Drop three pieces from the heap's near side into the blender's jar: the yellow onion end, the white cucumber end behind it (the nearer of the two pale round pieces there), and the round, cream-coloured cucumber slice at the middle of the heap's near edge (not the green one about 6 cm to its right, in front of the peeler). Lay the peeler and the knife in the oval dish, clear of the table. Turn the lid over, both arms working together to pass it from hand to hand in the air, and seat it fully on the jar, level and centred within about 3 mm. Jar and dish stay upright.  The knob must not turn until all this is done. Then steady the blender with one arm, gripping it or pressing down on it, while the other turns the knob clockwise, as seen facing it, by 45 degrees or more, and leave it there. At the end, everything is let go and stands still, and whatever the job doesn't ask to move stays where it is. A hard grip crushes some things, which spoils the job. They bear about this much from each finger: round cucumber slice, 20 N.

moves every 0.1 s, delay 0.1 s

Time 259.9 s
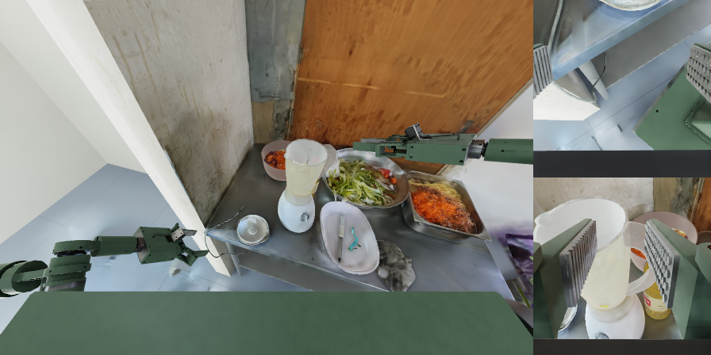C548 R569581358439546565577514562034e673586266 L444663317543582538564501423085e336601261 E500548

B498497478
B498497478
B497497478
B497497478
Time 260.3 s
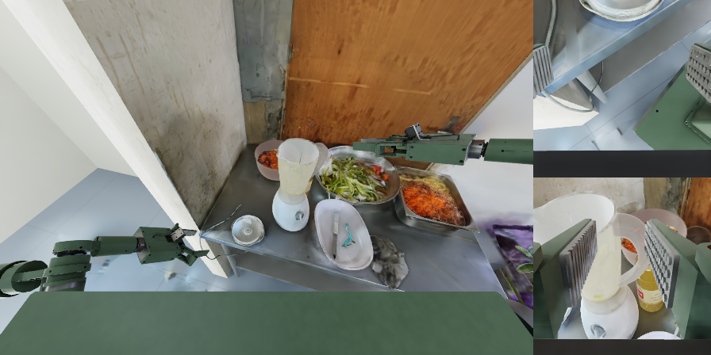C548 R568583356440546565577514562034e671588263 L442664316544582537564501423085e333603260 E500548

B497497479
B498497479
B498497479
B498497479
